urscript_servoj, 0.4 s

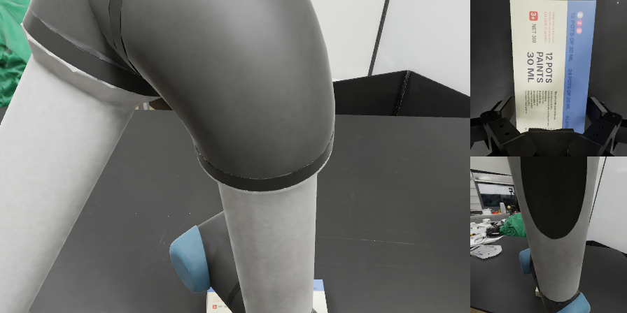R joints -231 -51 133 -172 -90 -144, 368 -239 28, -1 0 -100, 100 6 -1, 85. Camera -76 -201 821, 71 3 -70, 4 -100 0
servoj([-4.0262, -0.8917, 2.3288, -3.0080, -1.5757, -2.5106])
rq_move(1)

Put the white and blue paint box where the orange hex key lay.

servoj([-4.0262, -0.9007, 2.3294, -2.9998, -1.5757, -2.5004])
rq_move(90)
